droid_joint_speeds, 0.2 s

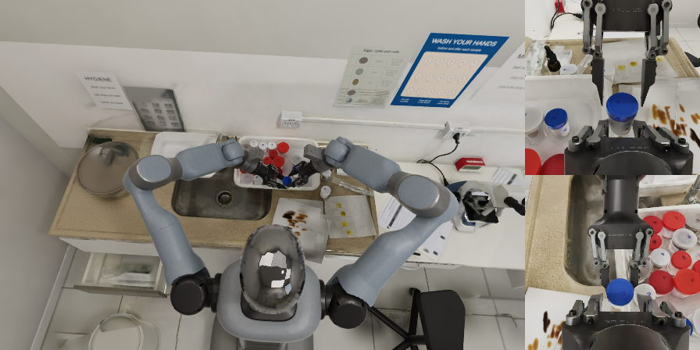R joints -104 -59 59 97 87 -11 -43, 480 -71 147, 4 50 -87, 100 -9 -1, 48. L joints 126 61 -74 -89 -84 -1 41, 482 -57 108, -7 -74 -67, -100 8 0, 32. Camera -110 22 1268, 48 2 -88, 6 -100 1

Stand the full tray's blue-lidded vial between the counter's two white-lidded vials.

[0.17, 0.18, -0.09, 0.15, 0.35, -0.37, 0.43, 0.53, -0.12, -0.36, 0.16, -0.12, 0.15, -0.10, 0.13, 0.86]
